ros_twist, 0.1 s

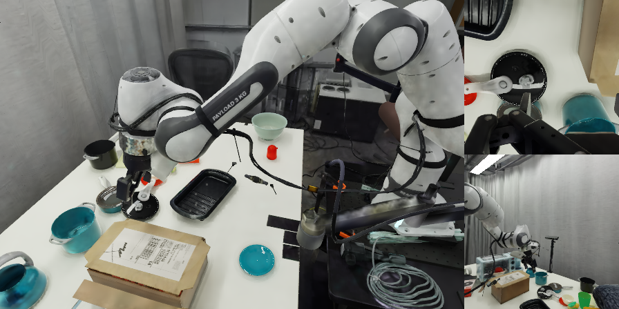R 729 240 183, 25 -1 -97, 3 100 0, 87. Camera 352 686 686, 20 -79 -58, -97 -25 0

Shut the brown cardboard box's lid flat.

finished: true
